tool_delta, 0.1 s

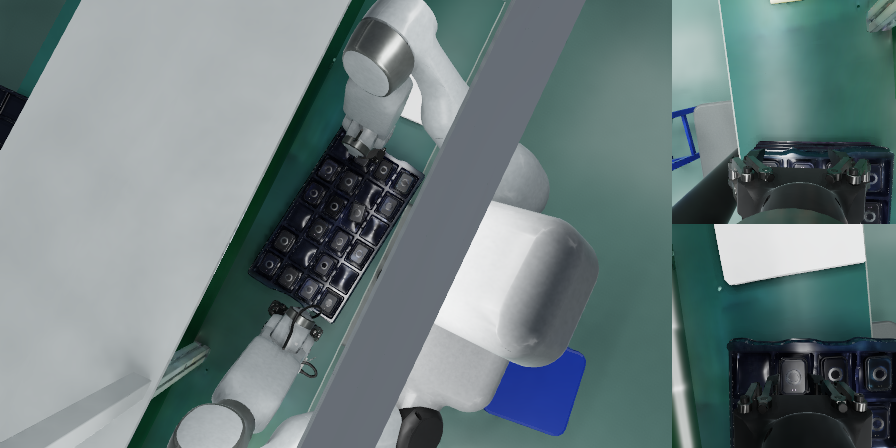R 72 1374 274, 1 100 1, 85 0 -52, 39. L -93 1330 -129, 0 100 1, -85 -1 53, 89. Camera 1480, 0 100 7, 100 0 0

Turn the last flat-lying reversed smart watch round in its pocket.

R496500504500498501490 L500500500500500500501
